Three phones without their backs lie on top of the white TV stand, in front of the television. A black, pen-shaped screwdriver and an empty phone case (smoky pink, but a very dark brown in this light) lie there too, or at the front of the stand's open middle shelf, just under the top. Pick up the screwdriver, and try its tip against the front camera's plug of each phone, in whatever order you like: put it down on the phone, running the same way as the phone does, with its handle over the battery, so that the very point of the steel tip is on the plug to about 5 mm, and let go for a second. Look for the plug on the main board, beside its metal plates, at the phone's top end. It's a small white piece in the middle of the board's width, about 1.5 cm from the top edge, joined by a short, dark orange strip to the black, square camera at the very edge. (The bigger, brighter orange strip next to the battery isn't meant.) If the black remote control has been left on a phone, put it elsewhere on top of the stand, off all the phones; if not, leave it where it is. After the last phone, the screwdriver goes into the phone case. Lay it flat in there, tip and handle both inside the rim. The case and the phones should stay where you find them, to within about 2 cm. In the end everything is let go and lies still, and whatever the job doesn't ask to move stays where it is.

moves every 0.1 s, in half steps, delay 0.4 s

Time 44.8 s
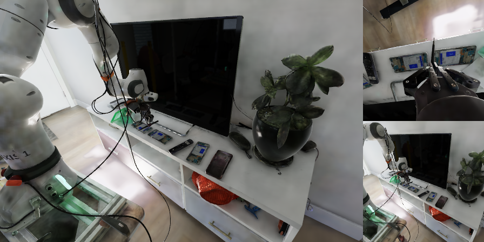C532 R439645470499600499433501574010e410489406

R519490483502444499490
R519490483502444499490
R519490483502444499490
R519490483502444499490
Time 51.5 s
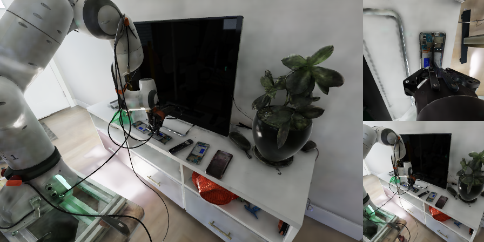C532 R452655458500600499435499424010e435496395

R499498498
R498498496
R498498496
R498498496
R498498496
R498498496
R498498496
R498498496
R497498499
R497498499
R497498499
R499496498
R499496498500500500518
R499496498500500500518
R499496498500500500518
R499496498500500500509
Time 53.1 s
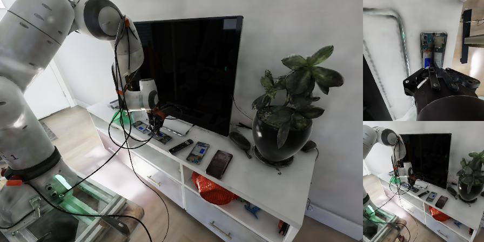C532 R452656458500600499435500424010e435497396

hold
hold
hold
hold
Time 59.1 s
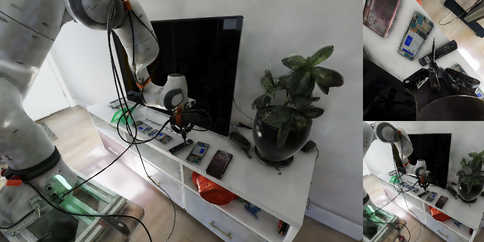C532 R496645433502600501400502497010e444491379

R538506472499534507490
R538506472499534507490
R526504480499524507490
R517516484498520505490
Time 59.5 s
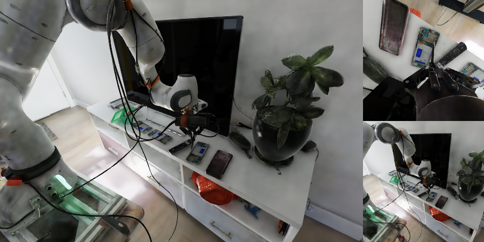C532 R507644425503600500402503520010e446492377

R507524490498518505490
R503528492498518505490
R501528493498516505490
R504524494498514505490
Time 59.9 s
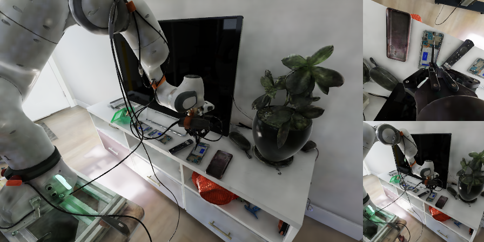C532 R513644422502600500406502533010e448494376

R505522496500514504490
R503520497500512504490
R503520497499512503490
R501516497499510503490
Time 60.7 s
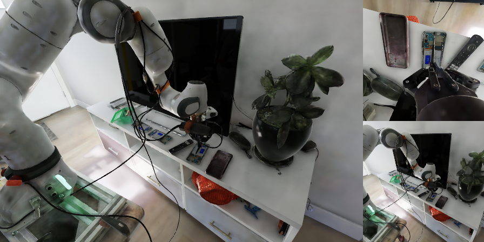C532 R516651420501600500410501544010e450499376

hold
hold
hold
hold
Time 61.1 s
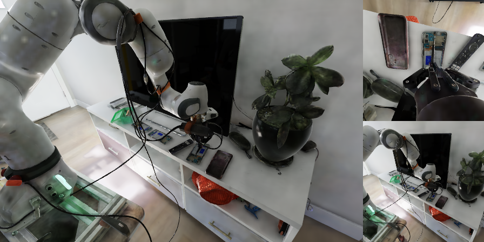C532 R516652420501600500411501546010e451500377

hold
hold
hold
hold
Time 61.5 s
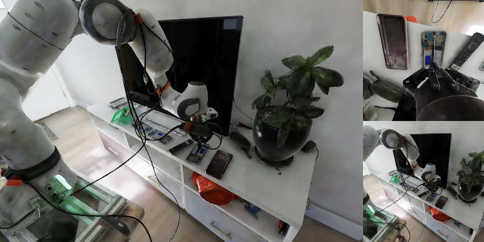C532 R516652420501600500412500547010e450500377

hold
R500506500
R498512501
R498514501
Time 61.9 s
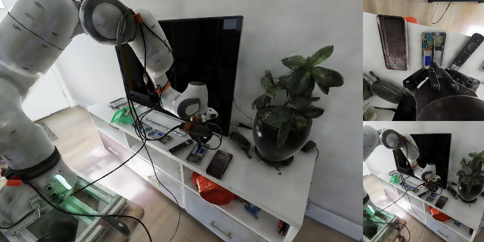C532 R515652419500600500412500547010e450500377

R496518502
R496520502
R499518503
R502514504
R503508503
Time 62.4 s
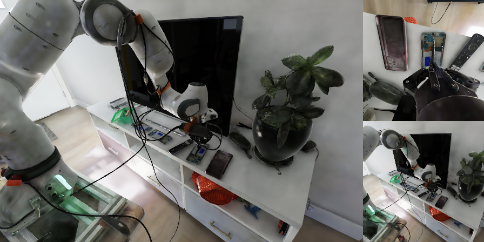C532 R515653419499600499412500547010e451500377

R506504504
R506502504
R506502504
R503502503
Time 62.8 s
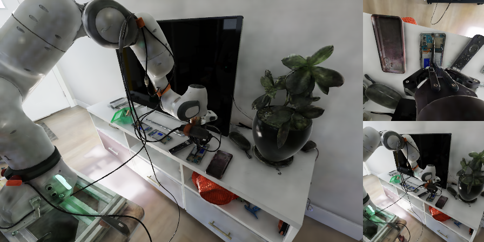C532 R514655419499600499412499547010e451502378

R503502503
hold
hold
hold
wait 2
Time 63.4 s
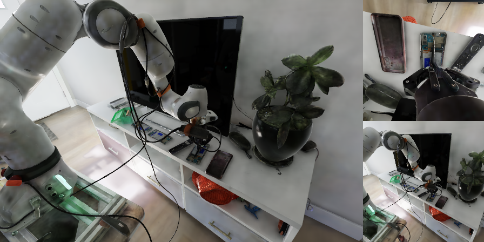C532 R514655419499600499412500547010e451502378

hold
R497500499500498500518
R497500499500498500518
R497500499500498500518
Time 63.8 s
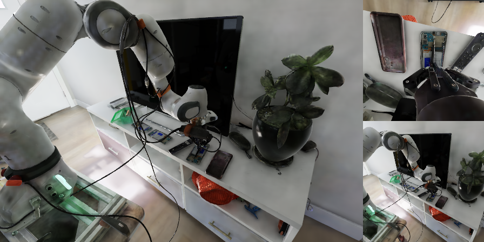C532 R515656420500600500412500547010e451503378

R497500499500498500509
hold
hold
hold
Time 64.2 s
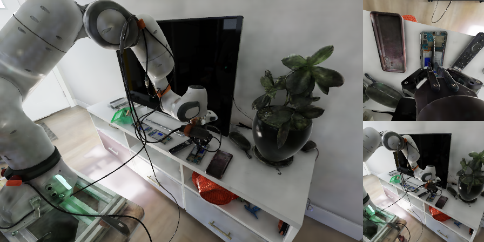C532 R515656420500600500412500547023e451503378

hold
hold
hold
hold
hold
R501502497
R501502497
R502502499
R502500499
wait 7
R502500499500500500472
R502500499500500500472
R502500499500500500475
R502500499500500500485
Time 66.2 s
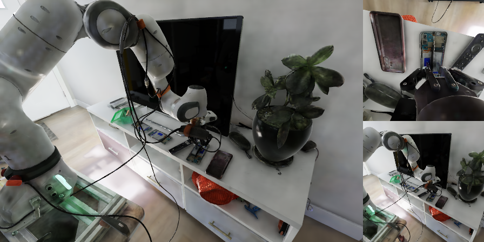C532 R514656420500600500411500546028e451503378

R502500499500500500490
R500500500500500500490
R500500500500500500490
hold
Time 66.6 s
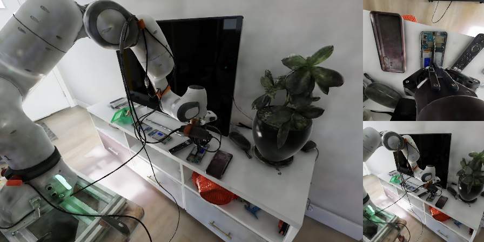C532 R514656420500600500411500546010e451502378

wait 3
R507456492
R515414484
R533412461498492501490
R539422441497488503490
R541446425498484505490
R521472444499488507490
R522486446499486507490
R528492450499484507490
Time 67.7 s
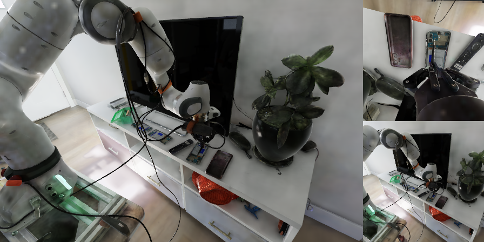C532 R520649417502600500410502544010e451499375

R536492453500482504490
R535494460500486504490
R534502467500488504490
R526508475501488506490
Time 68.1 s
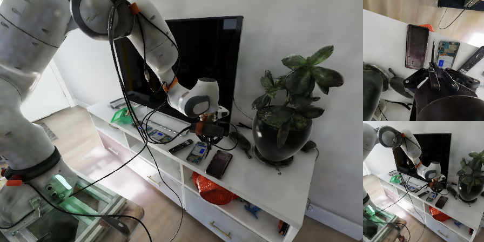C532 R527644407502600500408502538010e452496369

R523512483501490506490
R520514486500492504490
R517512490500492504490
R515510493500494504490
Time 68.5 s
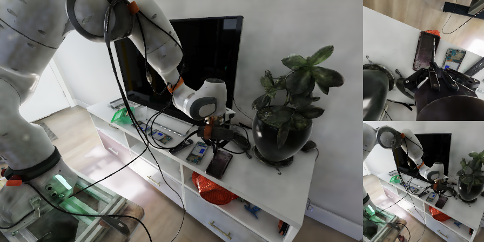C532 R533643399502600499405502531010e454497364

R514508496500494504490
R512508497500494504490
R511508495502494505490
R509506496502496505490
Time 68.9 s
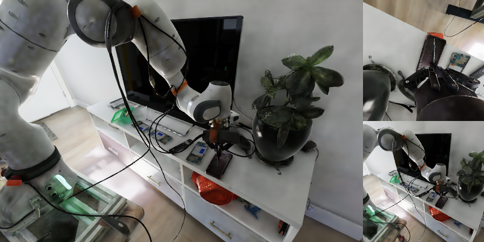C532 R536644395502600499404502527010e456499362

R506506499
R502504504
R499502507
R498502510
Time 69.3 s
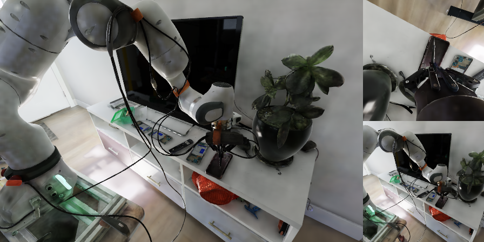C532 R538645393502600499403502524010e457500361

R498502510
R499502507
hold
hold
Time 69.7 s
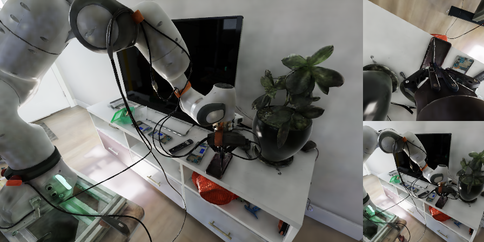C532 R539646392502600500403502523010e457501360

hold
hold
hold
hold
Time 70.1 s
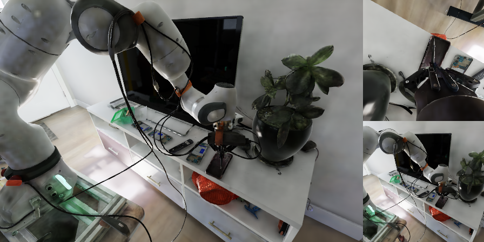C532 R538646393500600500403500523010e458501360

hold
R496516502500498500490
R494528501500496500490
R494538501500494500490
R499534503
R503530503
R507526506
R509524505499498494490
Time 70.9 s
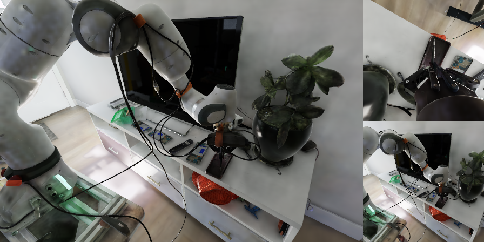C532 R537648393499600500403499522010e458503360

R509520505499498494490
R509520505499498494490
R511520504499498494490
R511520504499498494490
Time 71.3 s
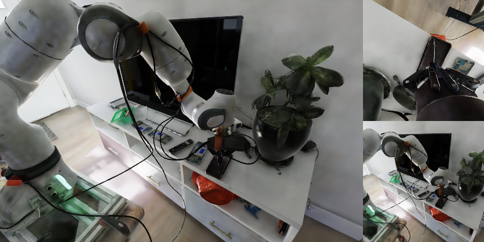C532 R536652393497600500402497521010e459506360

R511516504499498494490
R511512504499498494490
R510506502499498494490
R510504502499498494490
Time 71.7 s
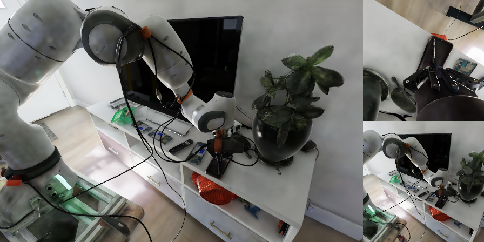C532 R536655393497600500402497521010e460507360

R508502503499498494490
R508502503
R505504502
R504504498
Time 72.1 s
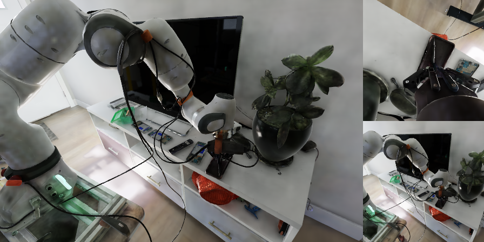C532 R536656393497600500402497521010e460509360

R500502496
R500500496
hold
hold
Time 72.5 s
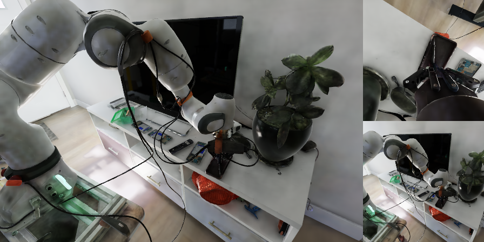C532 R537656394499600500402499519010e460509360

hold
hold
hold
hold
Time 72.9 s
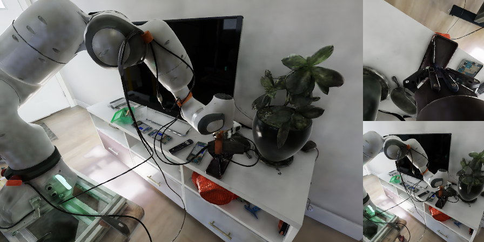C532 R538657394500600500402500519010e460509361

hold
hold
hold
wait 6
R498498501500500500514
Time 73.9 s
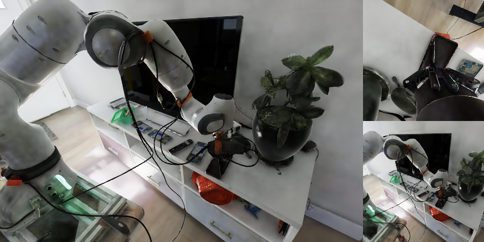C532 R538657394500600500402500520010e460509361

R498498501500500500512
R498498501500500500512
hold
hold
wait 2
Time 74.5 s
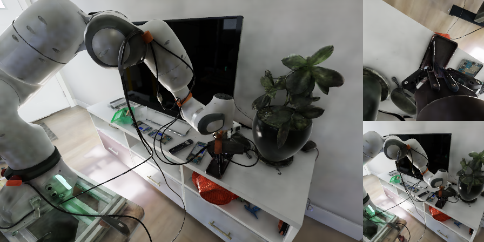C532 R537657394500600500402500520020e460509361

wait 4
R499470498
R498440496
R489404485500500500532
R476378471499502503532
R459362457500502504540
R446356450501502506540
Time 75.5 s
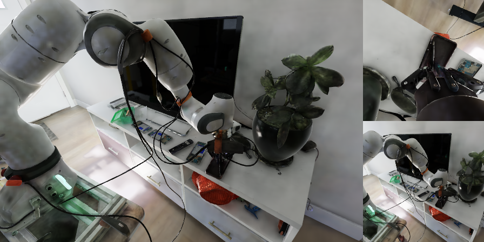C532 R538655394500600500402500520022e460507361

R450394461501500506540
R457436478501498508535
R468474492501498508526
R478496501503496507517
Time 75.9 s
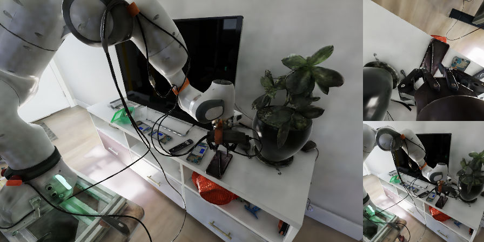C532 R538639391503600499402503520047e455496359

R486504504503496507508
R494502505504498505500
R498500505504498505500
R502500504
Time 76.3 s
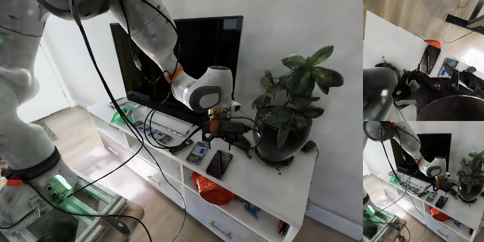C532 R533628386502600498402503521082e449485356

hold
R505500502
R506500504
R506500504
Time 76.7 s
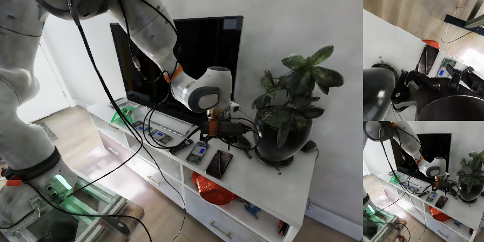C532 R531629386500600499402501521087e449485355

R505500502
R503502501
R503504501
R503504501
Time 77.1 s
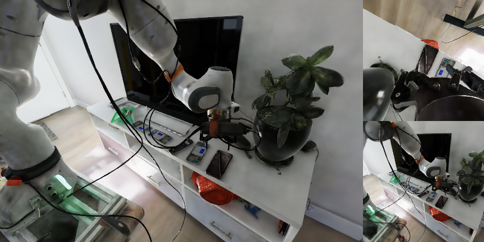C532 R531629387500600500402500520087e449485354

R503504501
R500504500
hold
hold
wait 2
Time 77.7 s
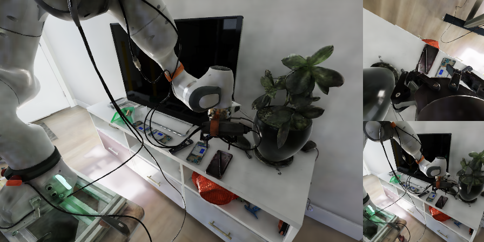C532 R532628387500600500402500520087e449485355

hold
hold
hold
hold
